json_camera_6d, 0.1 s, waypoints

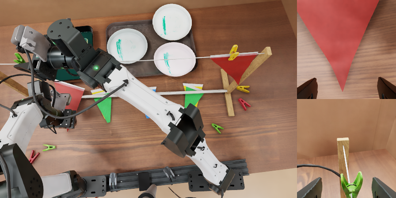R -335 -107 555, -98 -3 19, 9 -95 31, 50. L -321 91 821, 4 28 96, 100 1 -4, 63. Camera 853, 0 -32 -95
{"right": {"position": [-0.335, -0.107, 0.555], "rotation": [-0.168, -0.324, -0.931, 0.085, -0.946, 0.313], "gripper": 0.050}, "left": {"position": [-0.321, 0.091, 0.821], "rotation": [0.016, -0.959, 0.282, 0.999, 0.005, -0.038], "gripper": 0.063}}

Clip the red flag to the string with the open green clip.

{"right": {"position": [-0.343, -0.110, 0.559], "rotation": [-0.169, -0.341, -0.925, 0.122, -0.938, 0.324], "gripper": 0.050}, "left": {"position": [-0.328, 0.083, 0.839], "rotation": [-0.001, -0.948, 0.318, 1.000, -0.003, -0.005], "gripper": 0.064}}
